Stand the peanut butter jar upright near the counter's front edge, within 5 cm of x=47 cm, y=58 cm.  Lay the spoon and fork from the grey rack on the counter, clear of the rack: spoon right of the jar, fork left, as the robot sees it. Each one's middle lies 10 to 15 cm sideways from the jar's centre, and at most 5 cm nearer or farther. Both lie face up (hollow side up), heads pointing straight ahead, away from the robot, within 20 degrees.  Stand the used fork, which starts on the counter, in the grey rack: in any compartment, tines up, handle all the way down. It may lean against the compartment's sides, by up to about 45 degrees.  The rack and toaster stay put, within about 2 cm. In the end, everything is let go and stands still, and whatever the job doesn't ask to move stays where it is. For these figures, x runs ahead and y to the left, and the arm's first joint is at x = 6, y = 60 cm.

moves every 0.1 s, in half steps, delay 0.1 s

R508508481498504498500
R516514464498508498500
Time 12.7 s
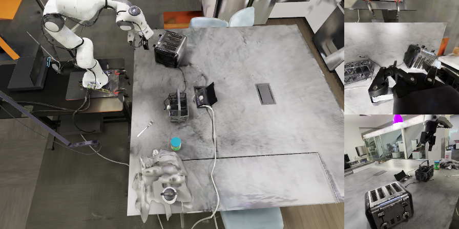C563 R453764534511596526501474597088e327683509

R532530426495518494492
R545542393493524493492
R552556364489532491489
R557564351487534491494
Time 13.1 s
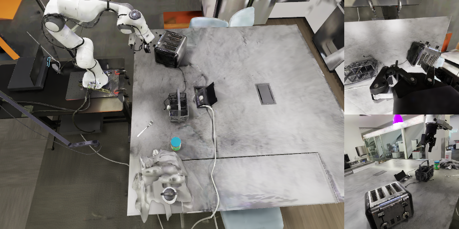C563 R458767525515596524508475596079e329683509

R558568347487536489490
R558568347487538489494
R558570345487540489491
R556570345487540489495
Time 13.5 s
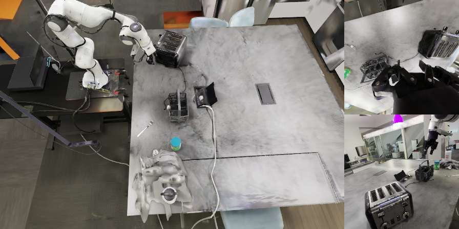C563 R467776503524596515523479595067e336683509

R554570345487540489493
R552570346487542489500
R550570344485542490494
R552570342485544490500
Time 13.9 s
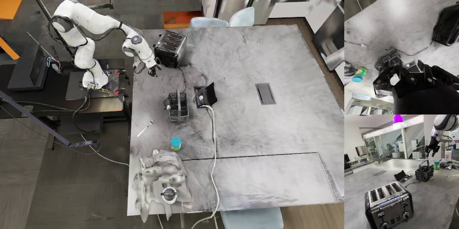C563 R474787481531595505541482589059e347684507

R550572342485546490500
R547574340485546488500
R544578341485548488500
R541580339485548488500
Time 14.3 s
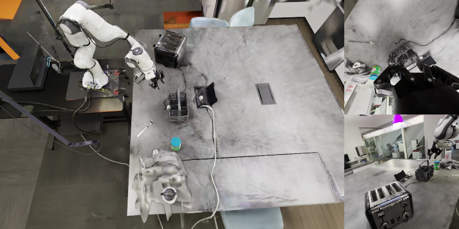C563 R479797458537593491559484579056e359686504

R546588360487540489500
R550592380489532491500
R550584418493520495500
R548572445496512496500
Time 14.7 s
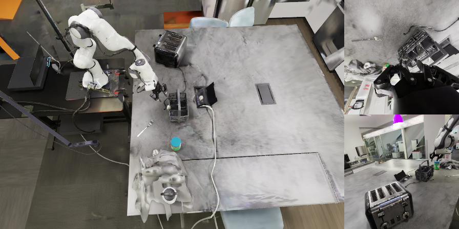C563 R483810439538590478572486568056e373692501

R539544470500508496500
R530520483500504496500
R521502490
R513494493
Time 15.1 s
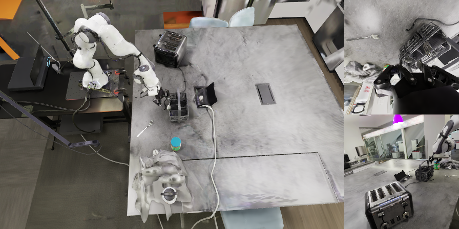C563 R487818435537590476574487566056e382698498

R509492493
R507494493
R506496495
R504498498
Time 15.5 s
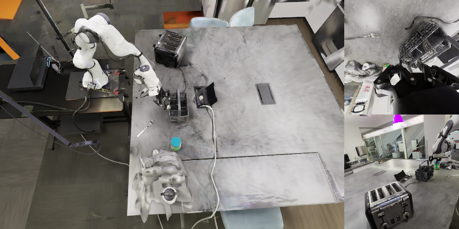C563 R488817434538589476574486565056e382698498

hold
hold
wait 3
R506516495
R511528493
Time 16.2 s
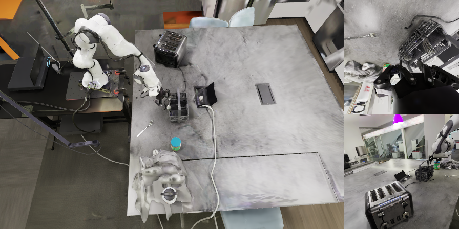C563 R488817434538589476575486565056e383699498

R517542488
R522552484
R524554483
R526552481
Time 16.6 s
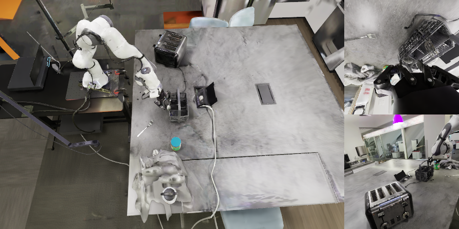C563 R490823433538589476575485564056e386701496

R522540484
R519530486
R513516491
R510506495
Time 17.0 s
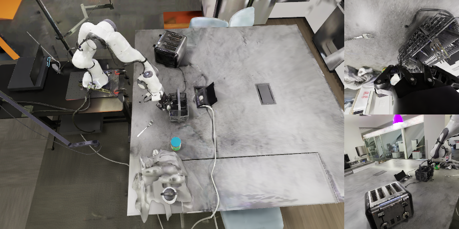C563 R493829431538589476576485563056e391706494

R506498497
R502496498
R500496498
hold
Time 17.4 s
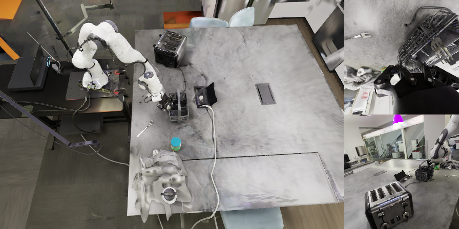C563 R494830431538589475576485563056e392707493

R500498498498496502460
R500498500500498500460
R498498500500500500460
R498500500500500500460
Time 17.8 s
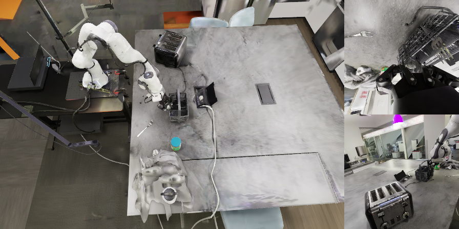C563 R494830431538589475575486565040e392707493

R498500500500500500463
R498500502500500500464
R498500502500500500464
hold
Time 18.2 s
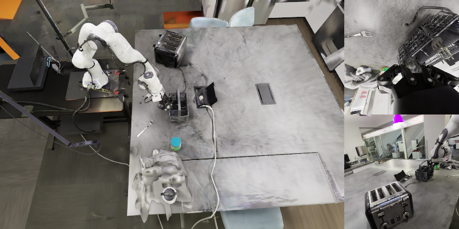C563 R494830431538589475575486565036e391707493

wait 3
R496482502
R494464503
R490432505
R487402507
R477376512
R470360517
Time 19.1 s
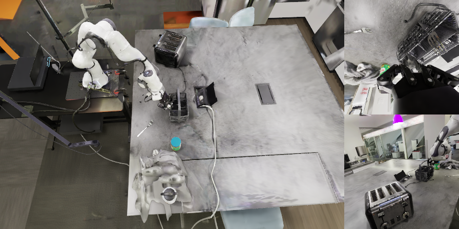C563 R495822430540588475575485565036e389704495

R464362520503500506490
R460370520503502506490
R462400520503504506490
R464424518503504506490
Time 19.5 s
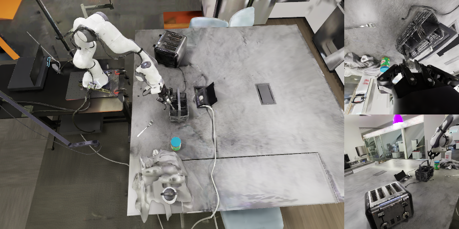C563 R494802430541588475573485566036e379696499

R469460515503504506490
R473484511503504506490
R477498508500504504490
R481502506500504504490
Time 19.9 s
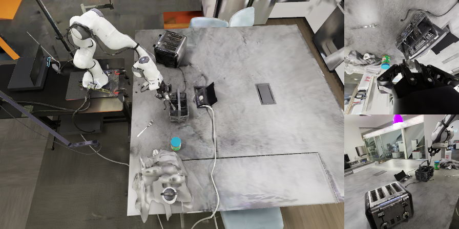C563 R492794432540588476573484566036e374693500

R483500506500504504490
R485498506
R486496505
R488496505
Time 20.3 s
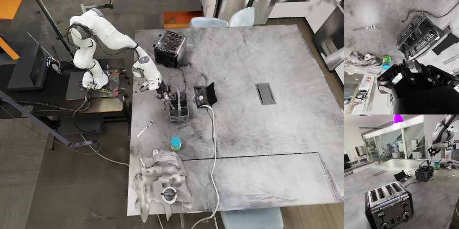C563 R491795432539589476574485566036e374692500

R492496505
R496498502
hold
hold
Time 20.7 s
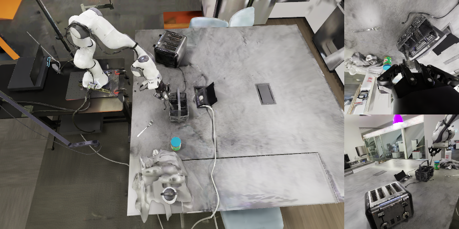C563 R490794433538589476575486565036e372692501

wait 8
R487492513501494508490
R473482531502486516490
R444472560505472530490
R422460585508460537490
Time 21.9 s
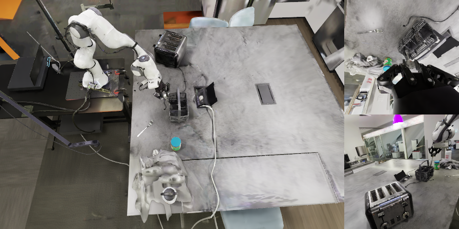C563 R487795435534591478573489567036e371691501

R400468603511448545490
R387482614513442551490
R380516621514438553490
R378548621514438555490
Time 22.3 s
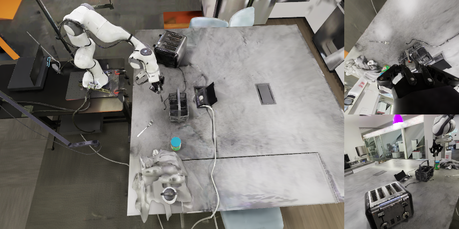C563 R474792449514598488558501581036e363688503

R383580615514438553490
R389600608513440551490
R396614599513444547490
R401624593513446547490
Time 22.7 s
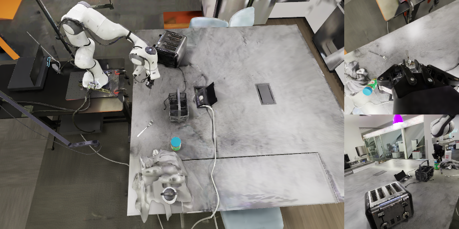C563 R456803466488599496531508595036e361687505

R407630588513446545490
R411632586513448545490
R433622571510456537490
R454614555509464531490
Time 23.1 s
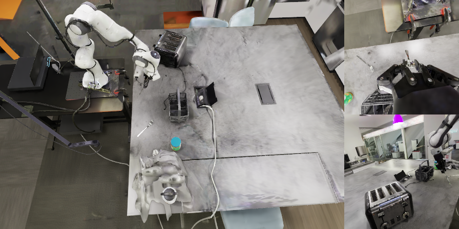C563 R441822480465594496506507600036e369689507

R499598532508476517490
R538590514507484507490
R573588502504492498490
R593590500505494493490
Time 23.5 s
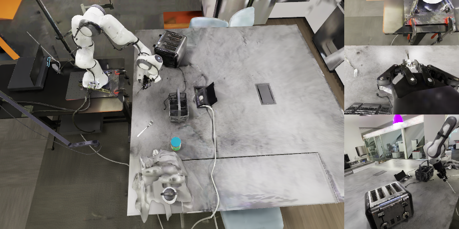C563 R437836486456589493494505600036e380695509

R591604502505496491490
R587616505507498491490
R573616504507500493490
R561612506509500493490
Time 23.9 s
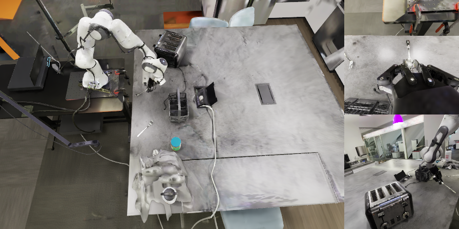C563 R446846486457590490492507599036e390702510

R549594505509500493490
R541576506509500493490
R533552507509500493490
R529532507509500493490
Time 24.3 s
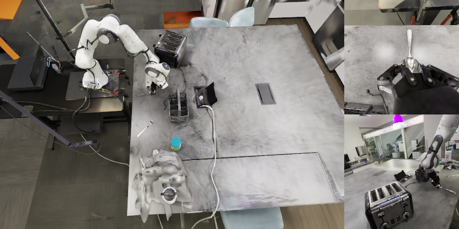C563 R450858485458590490492507599036e398710510

R527520507509502493490
R525516507509502493490
R523516508509502493490
R521516508509500493490
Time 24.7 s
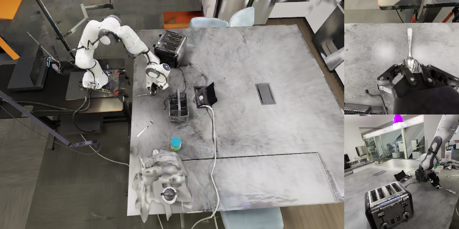C563 R451859485458590490492507599036e399711510

R519516508508500495516
R513512505506500497516
R508508503504500498516
R502504502502500500510
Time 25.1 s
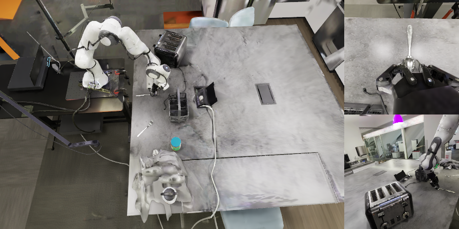C563 R453861486460592494492503600046e400712509

hold
R496494500
R496494500
R494494501
R494494501
R494494501
R494494501
R494494501
R494494501
R494494501
R496494500
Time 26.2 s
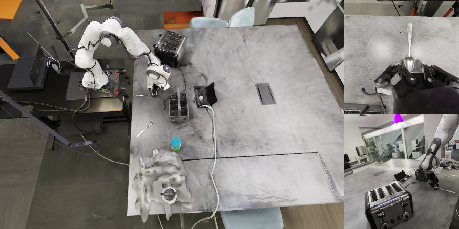C563 R454862486461592494492503600052e400713509

R496494500
R498496500
hold
hold
